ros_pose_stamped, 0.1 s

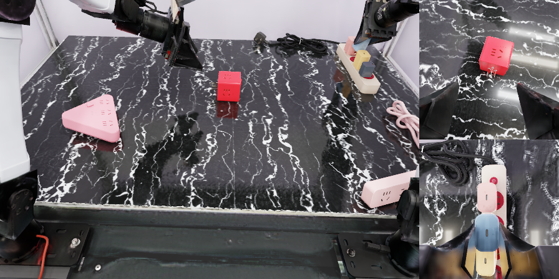R 616 -424 92, 76 7 -64, 1 -100 -10, 27. L 447 54 117, 20 -90 -39, -98 -22 2, 83. Camera -201 4 464, 71 1 -70, 3 -100 1
right_pose: {position: {x: 0.6160, y: -0.4238, z: 0.0920}, orientation: {x: -0.905, y: 0.018, z: -0.421, w: 0.046}}
right_gripper: {position: 0.0271}
left_pose: {position: {x: 0.4473, y: 0.0545, z: 0.1171}, orientation: {x: 0.653, y: -0.516, z: 0.428, w: 0.352}}
left_gripper: {position: 0.0828}

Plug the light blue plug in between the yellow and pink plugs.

right_pose: {position: {x: 0.6154, y: -0.4234, z: 0.0699}, orientation: {x: -0.908, y: 0.018, z: -0.417, w: 0.047}}
right_gripper: {position: 0.0136}
left_pose: {position: {x: 0.4471, y: 0.0545, z: 0.1169}, orientation: {x: 0.654, y: -0.516, z: 0.428, w: 0.352}}
left_gripper: {position: 0.0837}
